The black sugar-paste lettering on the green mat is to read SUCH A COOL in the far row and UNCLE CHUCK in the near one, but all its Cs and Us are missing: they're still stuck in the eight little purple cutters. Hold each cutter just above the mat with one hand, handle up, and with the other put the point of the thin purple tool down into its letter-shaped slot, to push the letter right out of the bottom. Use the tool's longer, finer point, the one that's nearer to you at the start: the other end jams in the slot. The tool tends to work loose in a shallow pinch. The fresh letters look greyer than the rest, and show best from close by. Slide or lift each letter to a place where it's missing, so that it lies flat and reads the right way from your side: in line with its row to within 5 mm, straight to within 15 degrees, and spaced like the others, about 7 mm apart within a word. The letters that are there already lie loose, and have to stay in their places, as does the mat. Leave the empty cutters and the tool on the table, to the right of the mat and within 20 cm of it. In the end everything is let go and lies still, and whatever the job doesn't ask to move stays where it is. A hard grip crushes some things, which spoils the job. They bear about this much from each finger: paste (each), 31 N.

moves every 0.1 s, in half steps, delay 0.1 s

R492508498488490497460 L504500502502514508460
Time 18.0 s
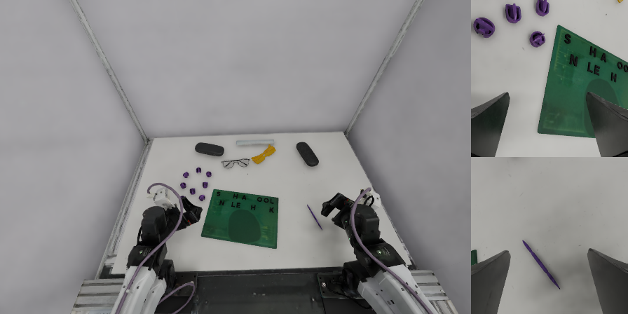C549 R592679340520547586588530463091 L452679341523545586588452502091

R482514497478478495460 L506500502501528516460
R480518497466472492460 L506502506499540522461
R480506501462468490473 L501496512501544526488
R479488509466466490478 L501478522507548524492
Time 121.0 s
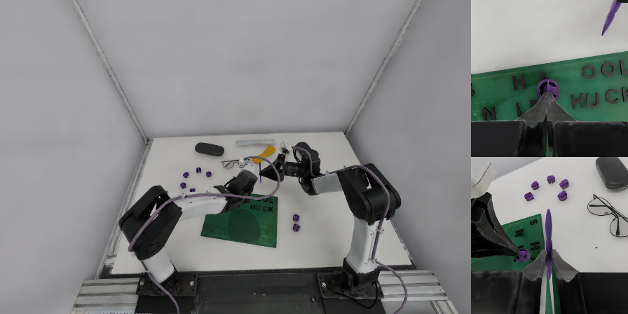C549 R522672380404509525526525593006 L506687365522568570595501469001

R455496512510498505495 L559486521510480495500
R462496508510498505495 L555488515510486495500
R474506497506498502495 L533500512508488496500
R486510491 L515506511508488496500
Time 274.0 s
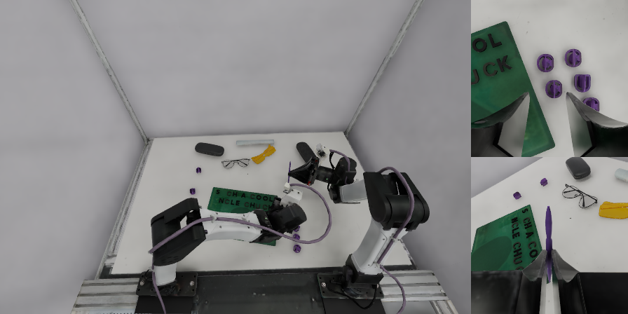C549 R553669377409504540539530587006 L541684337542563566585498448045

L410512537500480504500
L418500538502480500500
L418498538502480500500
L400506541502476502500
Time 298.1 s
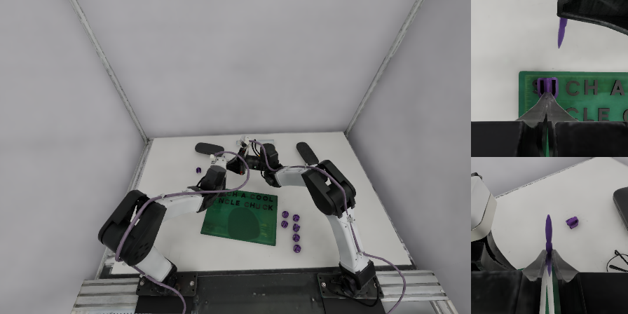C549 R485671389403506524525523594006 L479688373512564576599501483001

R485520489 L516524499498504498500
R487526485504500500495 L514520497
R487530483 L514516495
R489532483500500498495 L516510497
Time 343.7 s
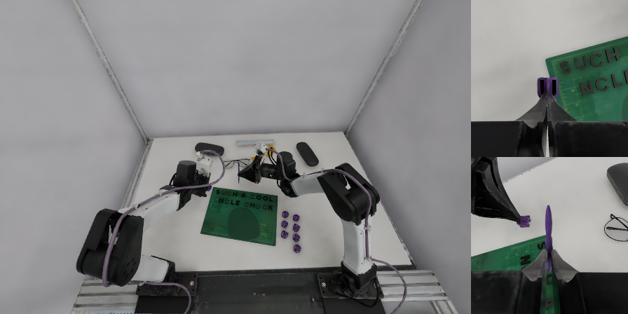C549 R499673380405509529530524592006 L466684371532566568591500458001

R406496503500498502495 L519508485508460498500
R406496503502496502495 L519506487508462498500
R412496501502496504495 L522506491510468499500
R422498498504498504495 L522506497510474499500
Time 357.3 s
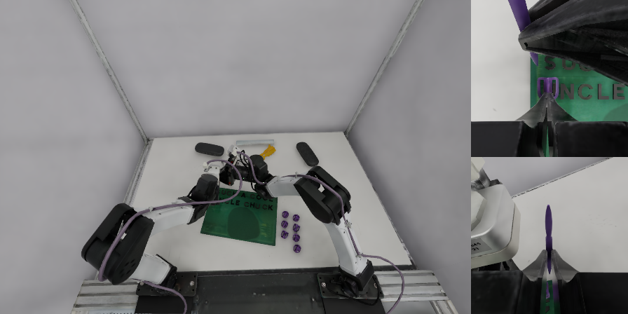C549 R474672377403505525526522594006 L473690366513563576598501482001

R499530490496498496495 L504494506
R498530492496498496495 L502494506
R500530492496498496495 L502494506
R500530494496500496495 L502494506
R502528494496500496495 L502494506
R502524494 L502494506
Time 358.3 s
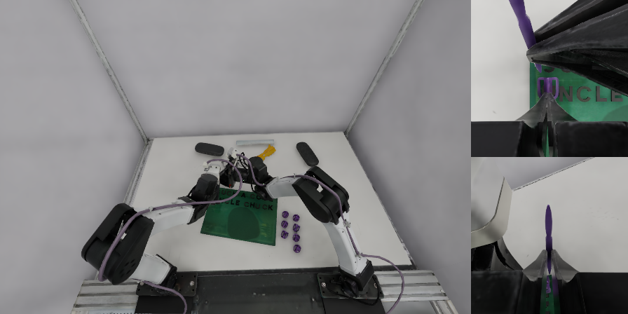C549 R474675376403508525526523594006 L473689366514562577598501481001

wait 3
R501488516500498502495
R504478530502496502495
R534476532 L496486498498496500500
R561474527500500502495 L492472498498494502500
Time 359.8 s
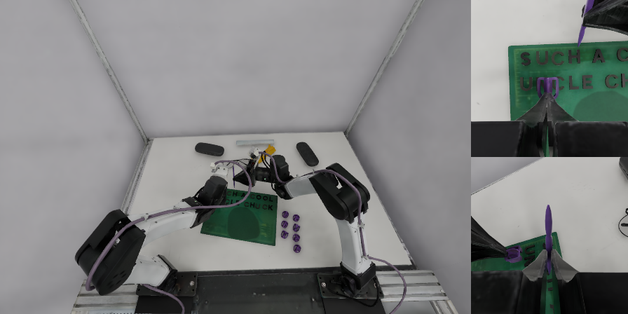C549 R497678378405512527530528591006 L483684360519562577597500476001

R593458493504500504495 L555504441496502502500
R591460493 L553504443496502504500
R593460493504500504495 L555508443496502504500
R593462491 L553512443496502506500
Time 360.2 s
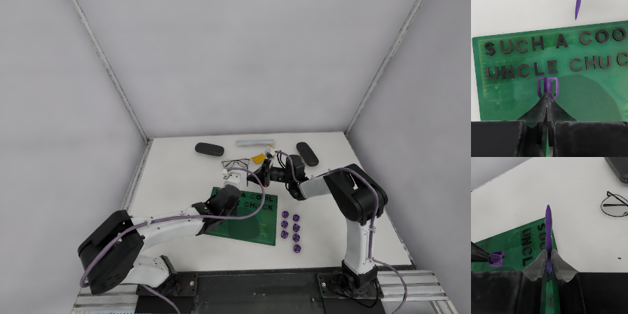C549 R512677378405512530532530590006 L495683351525561575595498469001

R591466489504500502495 L551520443496502508500
R591466487504498502495 L549524441493502510500
R591470487502498500495 L551522441495502510500
R589474485 L549518443495502510500
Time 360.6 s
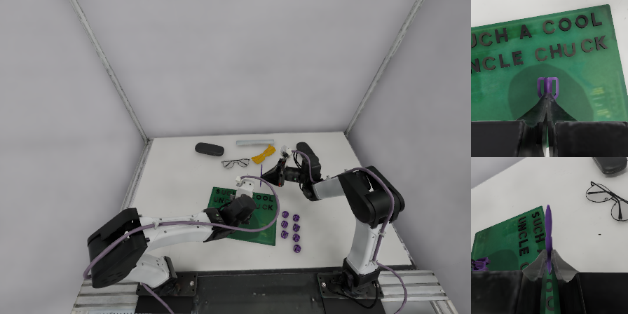C549 R526675377406512533535530589006 L506682343531561573593498463001

R591478485498500500495 L549518443495502510500
R593484485496502500495 L547520444495502510500
R593486485 L547522444497502510500
R583482488496502500495 L547522442497502512500
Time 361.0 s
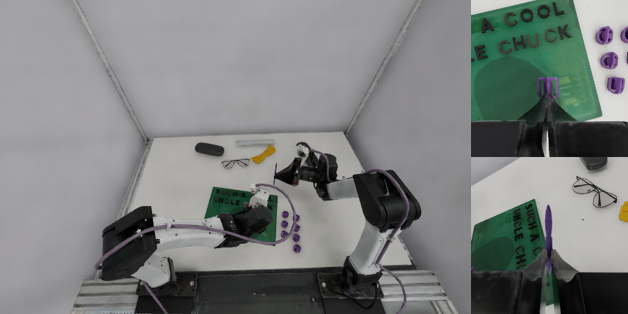C549 R541673377407512536538529588006 L518682335536562570590497457001

R571482490498502500495 L549522443497504512500
R559482489498502500495 L545520446499504512500
R537486488 L547520446499504510500
R521488487 L547520446501504510500
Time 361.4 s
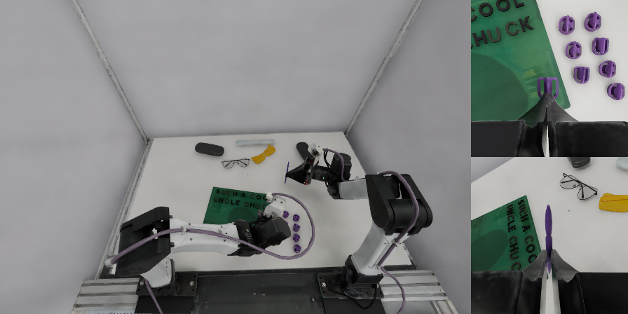C549 R552672378409512540542529586006 L529682326541563567587496451001

R507490486496496502495 L551518447501504510500
R503490486496496502495 L553522449502504506500
R505488488 L546524456502502506500
R505488490 L530528468502500506500
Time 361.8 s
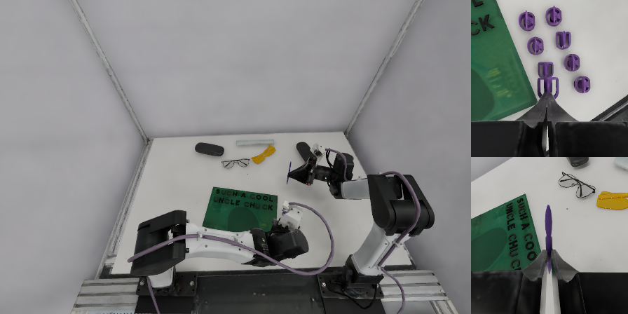C549 R553672377409512539541529586006 L541682318546562563584495445001

R504488492 L509542482502498508500
R504492496 L492550494504494508500
L486554499504494508500
L484552499504494508500
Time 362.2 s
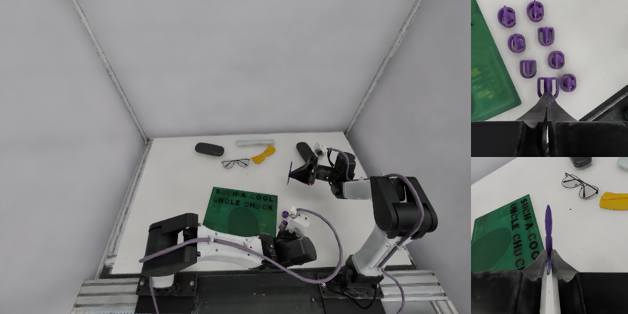C549 R553670376408512538540530587006 L545685315547563562582495444001

L478554497503494510500
L472554497503494512500
L468558496503494512500
L464560496503496514500
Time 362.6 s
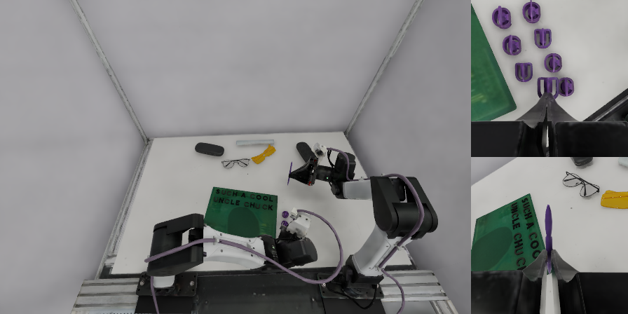C549 R553670376408512538540531586006 L546687315547562563583494444001

L462560496503496514500
L464558496503496514500
L466552496503496514500
L466546496503496514500
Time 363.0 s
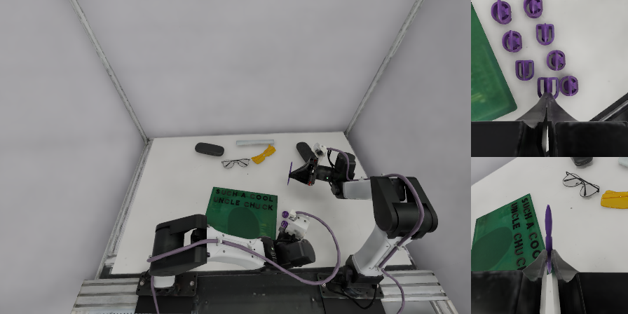C549 R553670376408512538540531586006 L546690315547562563583494444001

L466542496503496514500
L466540496503496514500
L466542496503496514500
L466542496503496514500
L470538496501496514500
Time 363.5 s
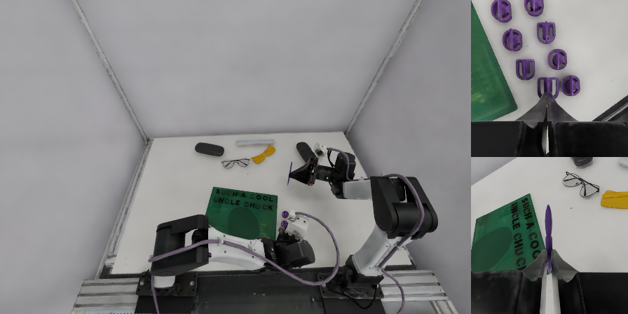C549 R553670376408512538540531586006 L545691315546563563583496444001

L480524497502496508500
L490508499
L492500502
L494500502
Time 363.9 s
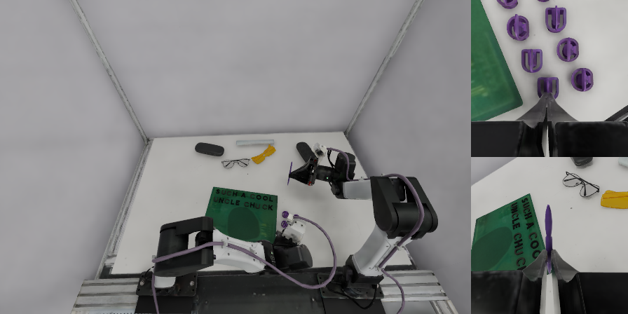C549 R553670376408512538540531586006 L542695314542564564584499446001

L496500500
L496500500
hold
hold
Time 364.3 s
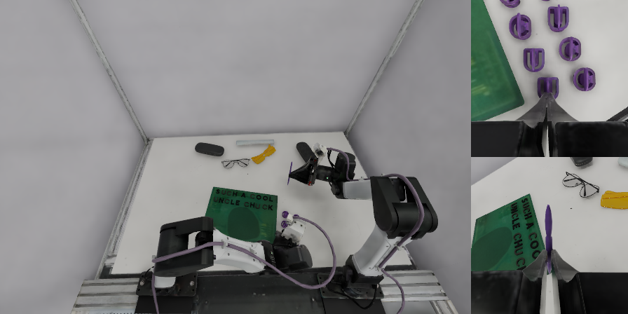C549 R553670376408512538540530586006 L542696314542564565584500446001

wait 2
L502496500
L502496500500500500532
L502496500500500500532
L502496500500500500527
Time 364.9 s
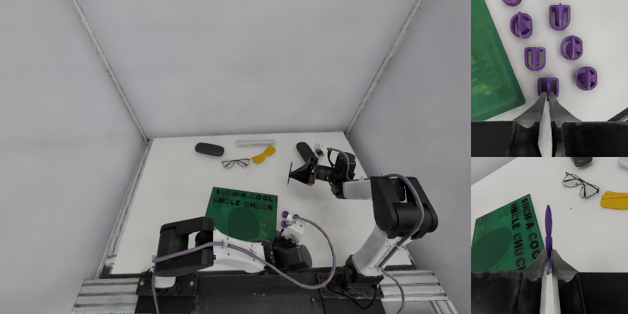C549 R553670376408512538540530587006 L541696314541564565584500446017

L502496500
L504494500
L504494500
L504494500
L500482500500500500500
L496472500500500504500
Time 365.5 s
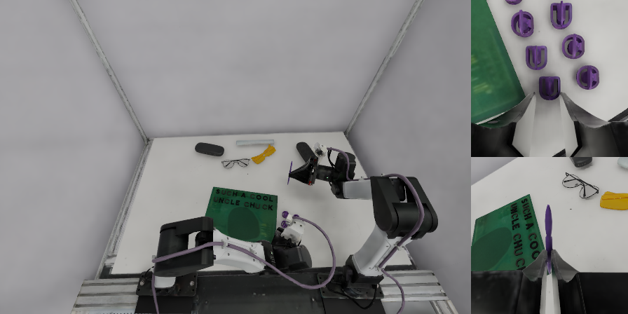C549 R553670376408512538540530587006 L541696314541565565584501446030

L500454496498504502500
L510436493496506498500
R507524488493502486495 L501436516490504495500
R511548479486502469495 L486448541482500497500
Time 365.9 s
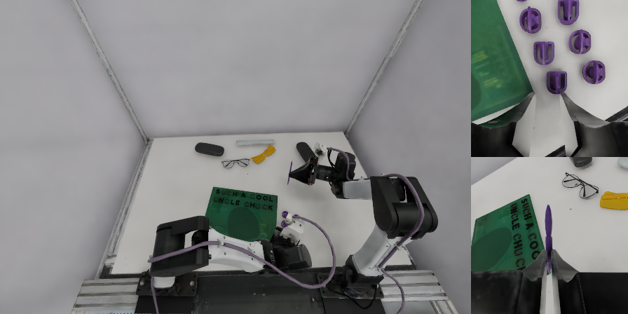C549 R554670376408512538540530587006 L539693314538566564584504446030

R511546477486502471495 L480470539484500501500
R511530473490500467495 L467486556482496505500
R508516470496496468495 L465494554482498507500
R508510470498496466495 L459496560478498507500
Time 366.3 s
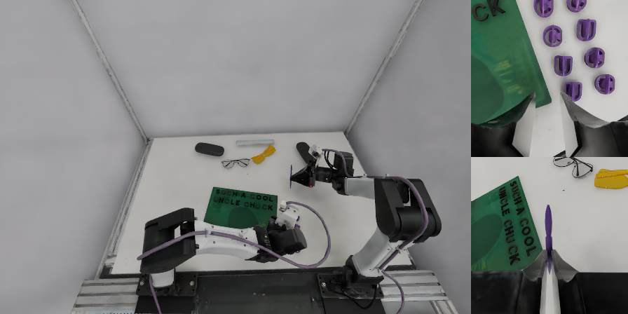C549 R556676376412526539546529584006 L535689321535570562586501450030

R503504474499496474495 L469490548482500503500
R502506470497494472495 L467488552482500503540
R502508470495494472495 L469488550482502503540
R503506472498494468495 L463488560480500503529
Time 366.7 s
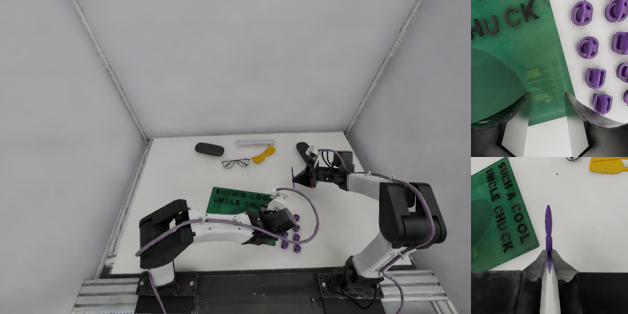C549 R558678374416538539550523584006 L527690330529577558589501454054

R501500474499494474495 L473484553484500499500
R501500472499494472495 L475480555484498499500
R503502472497494472495 L475478553484500499500
R505502472498496468495 L471478565482498499500
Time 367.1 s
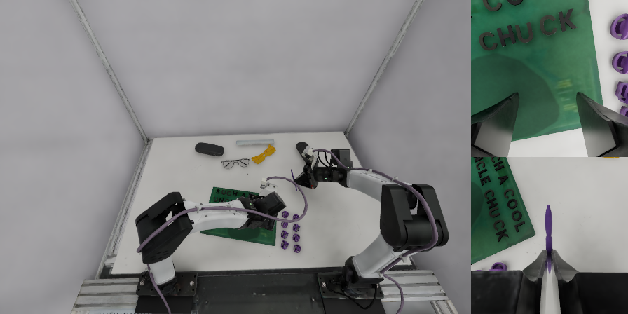C549 R559679373422550538552517584006 L520691339523582553591501459069

R503496476499496474495 L475482555484498499500
R503498474499496474495 L469490554484498501500
R505498474499496472495 L469498550480500503500
R507500474498496468495 L461502562478500505500
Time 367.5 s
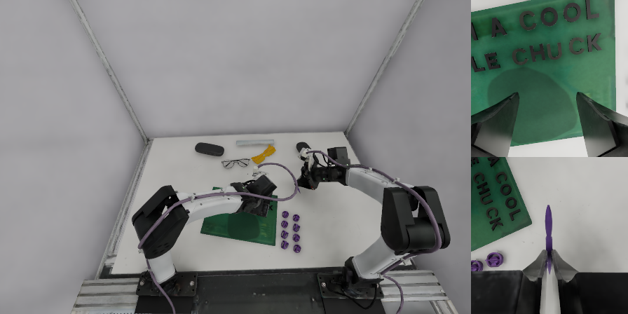C549 R561681371429560537553511584006 L514687349519585550593500464069

R503496476499496476495 L469506552480500505500
R505496474497496474495 L463510552480498507500
R508500468493496474495 L463510548478500507500
R506502464492494470495 L459508560476498505500
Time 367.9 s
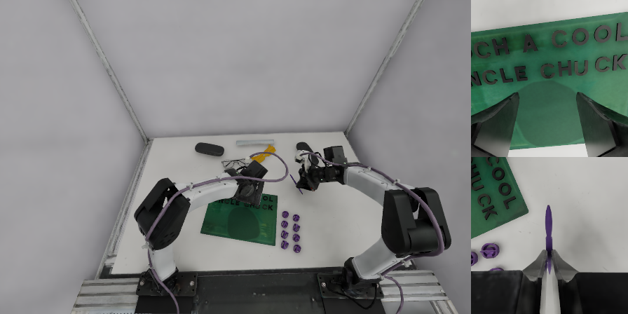C549 R562682370438570536554505584006 L507687358514588544595500469069

R504496468493494476495 L465508548480498503500
R506496468491494476495 L463508552480496503500
R508496470489496475495 L469508550480498503500
R507496472488496471495 L470504569482498501500
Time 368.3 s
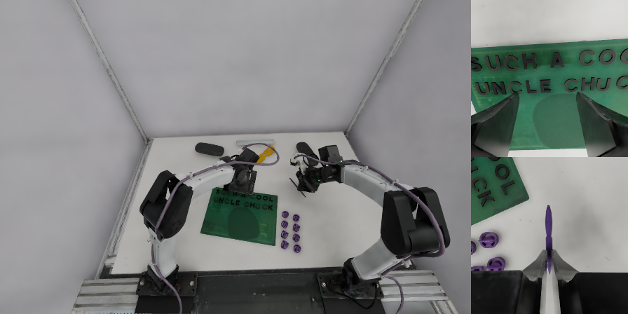C549 R563684367447578532553502585006 L501687368509592539597501475069

R505498474487496477495 L471506561484496499500
R510508468481496473495 L469512562486496497500
R514516465476498469495 L479514563490496495500
R512520463476498469495 L489514561492498496500
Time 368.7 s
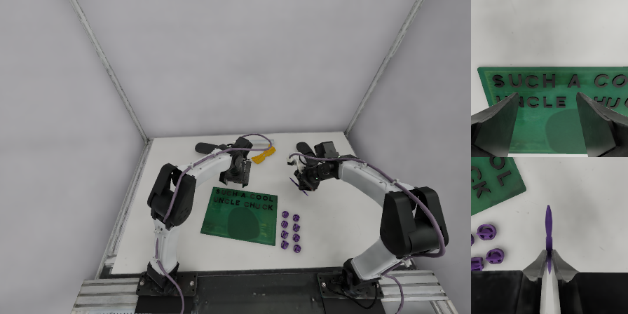C549 R564682367456585529553498585006 L496687378506593536598501481069

R512522459472496462495 L496536540492502496500
R516522455470498458495 L495554514492504498500
R520522455466498452495 L496564496490506497500
R523522451465500450495 L498570492490504497500
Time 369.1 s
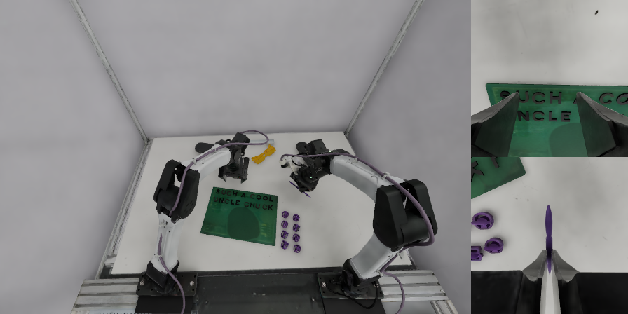C549 R565684365470593521551497586006 L494690384505594534598501483069

R523522451465502450495 L500562492490504497500
R520520455467502450495 L502548496492504496500
R512526467474502459495 L502534500494504496500
R507532476480502467495 L504524500496504494500
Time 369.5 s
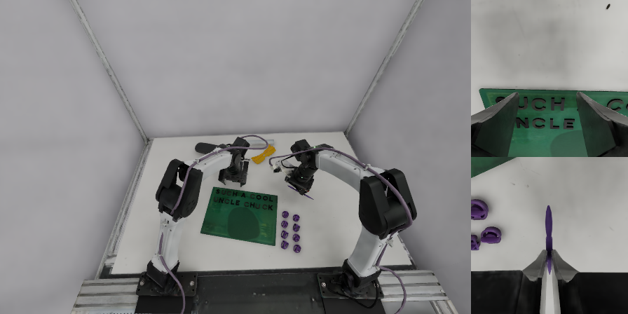C549 R565688364491599509549496587006 L494695383504595532598502482069

R509540474485502477495 L504524500496504494500
R511542475487502485495 L502524498494504496500
R509538474490502491495 L500520498494504496500
R508538470490502493495 L498516500
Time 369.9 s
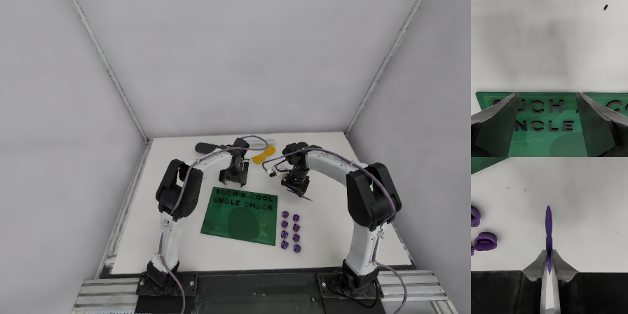C549 R565693364500600505548496588006 L494696383505595532598501481069

R508540464488502493495 L498510500
R510540462486502493495
R508536460486502493495
R508534460486500493495
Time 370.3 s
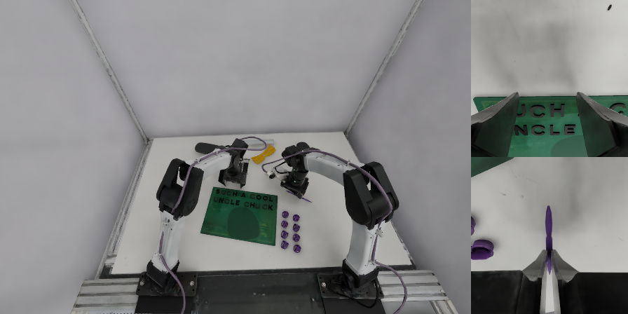C549 R566696364501600504549496587006 L494698383507595530598499480069

R510532458486500493495
R510532460486500493495
R508526460486500493495
R508522462486500493495
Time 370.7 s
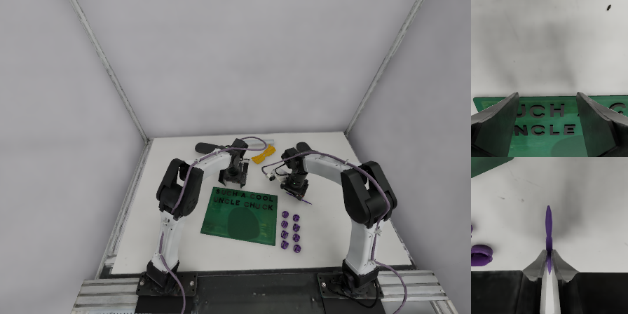C549 R566699363501600503549496587006 L494698383507595530598499480069

R508516462488500493495
R508516462488500495495
R508514462488500495495
R508514462488500495495
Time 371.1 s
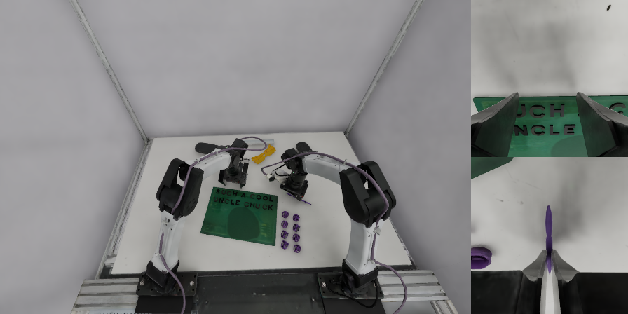C549 R566700363501600503549496587006 L494698383507595530598499480069

R506510468490500495495
R503504476492500496495
R503500486494502498495
R505498490
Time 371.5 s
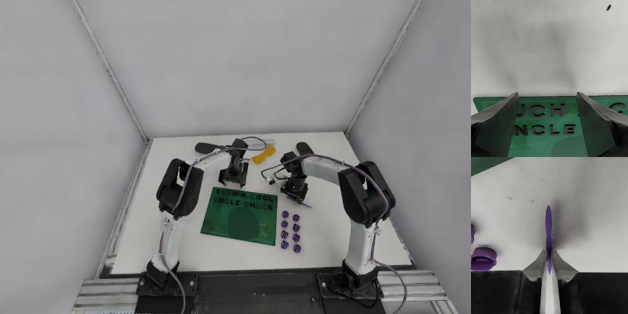C549 R566702360503600500548499588006 L494698383507595530598499480069

R504498494
hold
hold
hold
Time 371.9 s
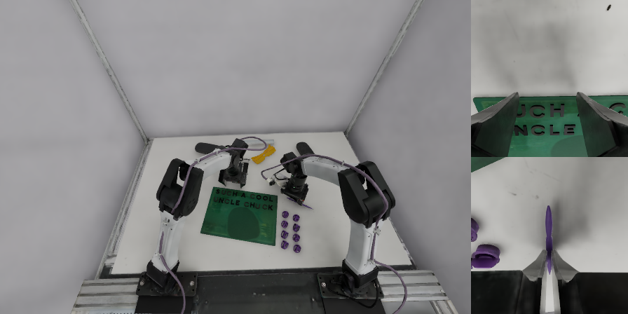C549 R567701358503600498549500587006 L494698383507595530598499480069

hold
hold
R500498502502498500525
R498498502502498500525
R498498502502498500522
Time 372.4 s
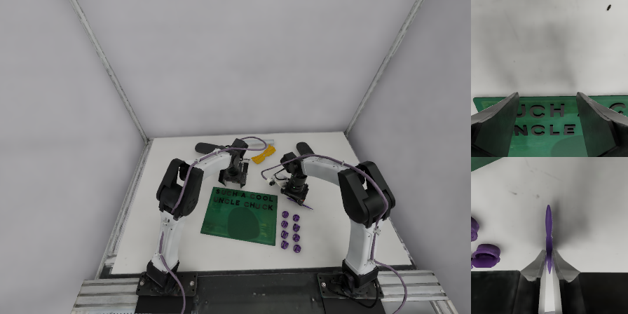C549 R567701358504600498549500587018 L494698383507595530598499480069

R500498502
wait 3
R500474502 L500504500
R500448504 L500508500
R516424501 L500512500
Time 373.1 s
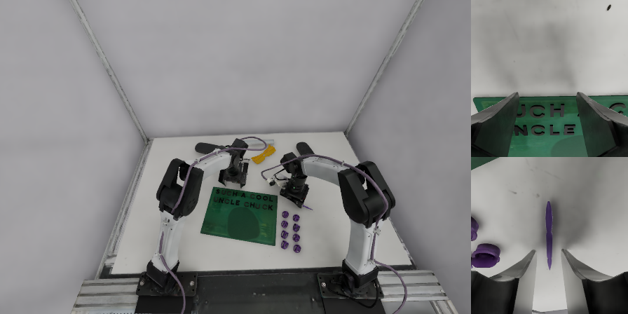C549 R567701358504600497549500587030 L494698383507595530598499480069

R530404504 L500512500
R540398506506500502500 L502510504
R536420506 L504504508
R540446500 L505502510
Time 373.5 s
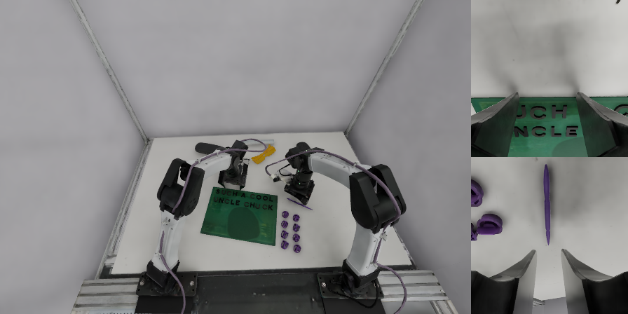C549 R571691357504600498550500587030 L493700382506596528598500480069

R538466496 L507502510
R542474498 L507502510
R540474498 L507502510
R534480496 L507502510
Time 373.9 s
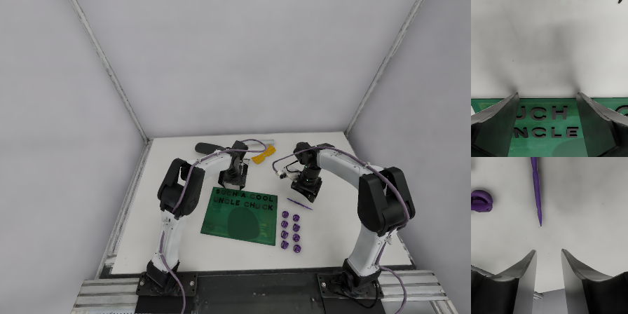C549 R576687357504600498550499586030 L493700382506596528598500480069

R528484492 L505502510
R526488491 L505502510
R524488491 L505502510
R524488493 L505502510
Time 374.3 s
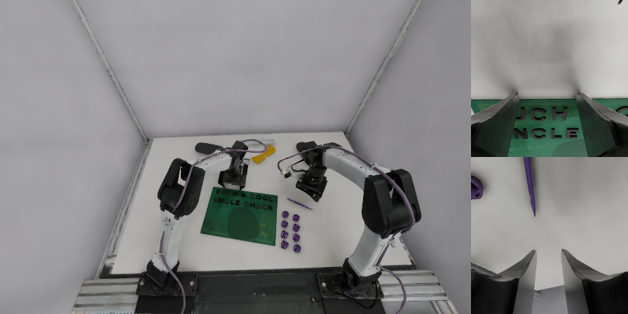C549 R580685357504600499550499587030 L493701382506596528598500480069

R522486493 L505502510
R518488495 L505502510
R512490495 L505502510
R508492494 L505502510
